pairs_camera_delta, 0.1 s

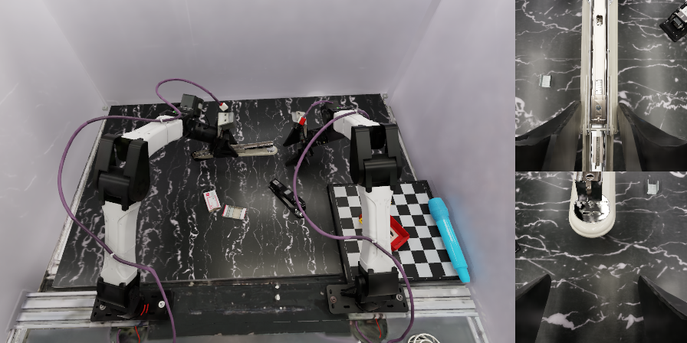R 99 -64 986, -92 25 31, -4 -83 56, 78. L -72 -74 957, 90 22 38, 4 83 -56, 34. Camera 835, -2 -55 -84

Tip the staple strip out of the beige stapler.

R: grip=+1 | L: position x=+0 y=+19 z=+27 rotation rx=-0.5 ry=-0.7 rz=-0.1 grip=-34
